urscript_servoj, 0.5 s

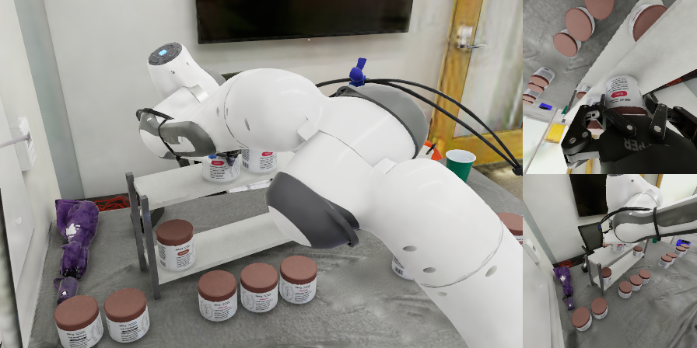R joints 60 44 -50 -78 7 124 59, 739 243 332, 37 -32 -87, 65 76 0, 86. Camera -259 433 843, 84 -26 -48, -29 -96 0
servoj([1.0547, 0.7659, -0.8795, -1.3607, 0.1153, 2.1673, 1.0370])
rq_move(6)

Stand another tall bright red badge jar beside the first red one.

servoj([1.1358, 0.6950, -0.9297, -1.4127, 0.0834, 2.1363, 1.0503])
rq_move(121)
